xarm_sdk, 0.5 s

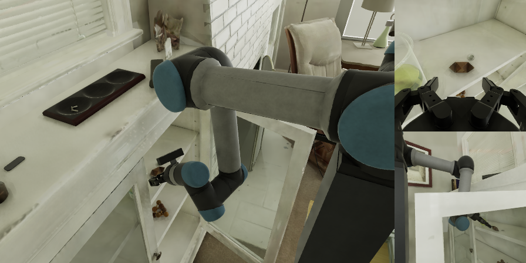R 593 -68 345, 68 -36 -64, -47 -88 0, 85. Camera 153 547 1101, 35 -73 -59, -90 -43 0
arm.set_servo_cartesian([593.1, -67.7, 344.6, 179.8, -50.2, -27.8])
arm.set_gripper_position(846)

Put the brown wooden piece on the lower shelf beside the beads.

arm.set_servo_cartesian([630.0, -92.2, 329.1, 179.7, -50.1, -22.4])
arm.set_gripper_position(796)
